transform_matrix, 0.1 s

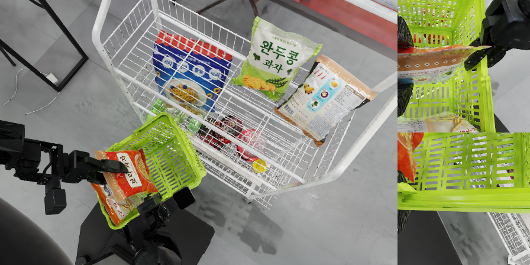R 145 -47 -132, 21 12 -97, -44 -88 -20, 7. L 149 88 -42, 31 -60 -74, -69 40 -61, 40. Camera 191 -163 749, 24 15 -96, 52 -85 0
right matrix: 0.875 -0.435 0.214 0.145 -0.465 -0.877 0.117 -0.047 0.136 -0.202 -0.970 -0.132; gripper: 0.007
left matrix: -0.659 -0.685 0.310 0.149 -0.694 0.395 -0.601 0.088 0.290 -0.611 -0.736 -0.042; gripper: 0.040

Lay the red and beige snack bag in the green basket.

right matrix: 0.874 -0.436 0.214 0.145 -0.466 -0.877 0.117 -0.047 0.137 -0.202 -0.970 -0.132; gripper: 0.000
left matrix: -0.657 -0.689 0.306 0.148 -0.694 0.394 -0.602 0.083 0.294 -0.608 -0.738 -0.070; gripper: 0.034
